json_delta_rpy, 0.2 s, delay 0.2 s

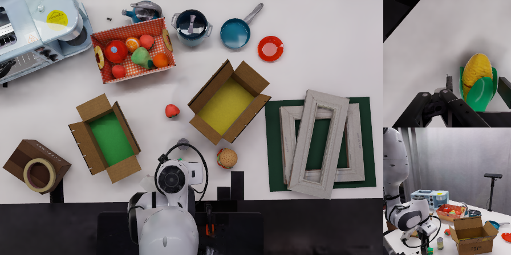R 354 15 29, 0 0 -100, 69 73 0, 62. Camera 441 -23 1165, 6 -2 -100, 0 -100 2

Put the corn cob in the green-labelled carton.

{"arm": {"rotation": {"roll": -0.2, "pitch": 0.2, "yaw": -0.1}, "grip": 0.08}}
